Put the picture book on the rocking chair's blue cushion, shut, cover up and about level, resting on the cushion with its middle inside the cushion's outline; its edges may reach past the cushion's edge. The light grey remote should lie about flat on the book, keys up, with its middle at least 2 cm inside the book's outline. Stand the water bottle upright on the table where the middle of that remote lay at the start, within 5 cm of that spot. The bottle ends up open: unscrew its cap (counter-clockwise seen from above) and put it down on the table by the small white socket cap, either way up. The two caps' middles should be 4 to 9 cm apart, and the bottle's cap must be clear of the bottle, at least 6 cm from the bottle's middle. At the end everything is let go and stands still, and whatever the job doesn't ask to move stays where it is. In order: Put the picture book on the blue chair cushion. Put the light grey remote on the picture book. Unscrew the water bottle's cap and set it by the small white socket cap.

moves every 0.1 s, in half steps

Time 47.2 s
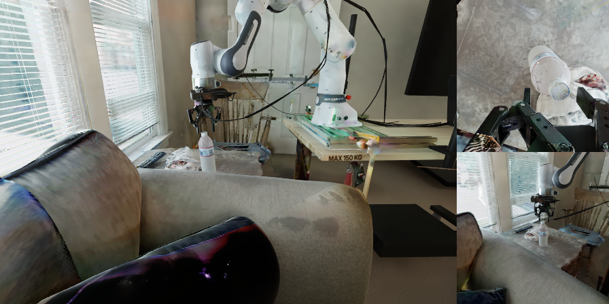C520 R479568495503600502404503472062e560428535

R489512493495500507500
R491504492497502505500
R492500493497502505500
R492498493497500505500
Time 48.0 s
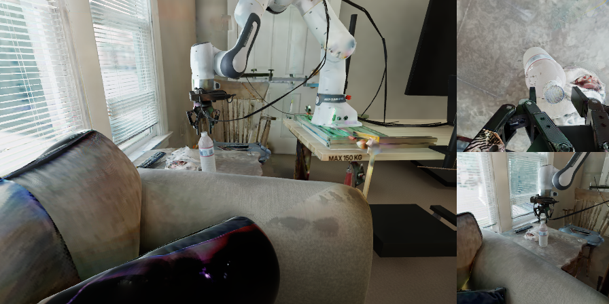C520 R477569494500600500404500472045e559429535

R503500500498500501460
R506500501500500500460
R506500501500500500469
R507498502500500500472
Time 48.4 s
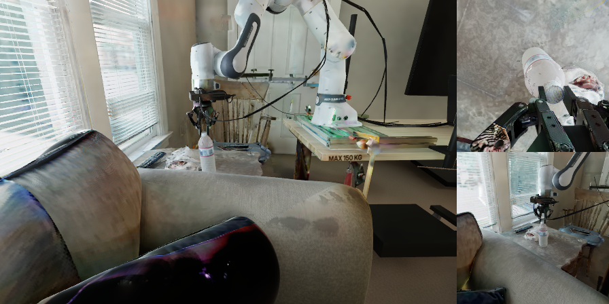C520 R477569494500600500404500472028e559429535

R507498502500500500472
R507488502500500500472
R507478502
R506462501
R504444502
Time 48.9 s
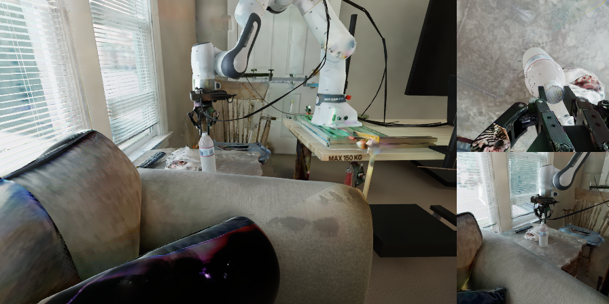C520 R478569494500600500404500472028e560428535

R501438502
R501434502
R506444501
R508454501
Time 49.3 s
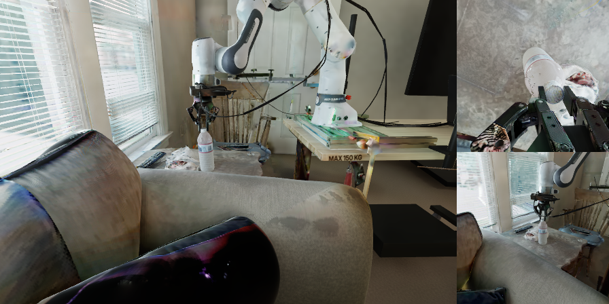C520 R477565494497600500404498472028e562426535

R510464500
R510468500499500493490
R507470499499500493490
R507470499
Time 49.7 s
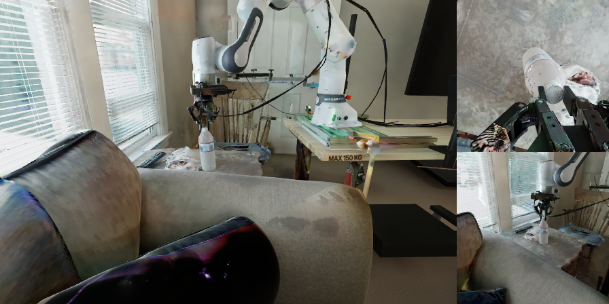C520 R478564494499600500404499472028e563425535

R502470499
R497478500
R496488501
R496498501
